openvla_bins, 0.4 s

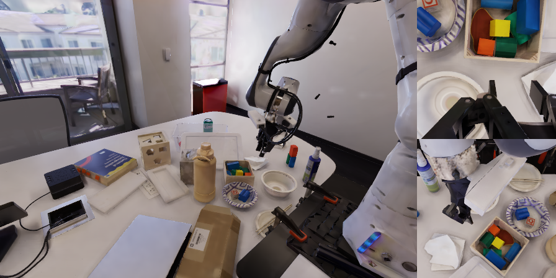R 240 61 944, -23 85 47, -9 -50 86, 44. Camera 647, 2 -88 -48

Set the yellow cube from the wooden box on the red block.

96 152 135 128 128 128 128
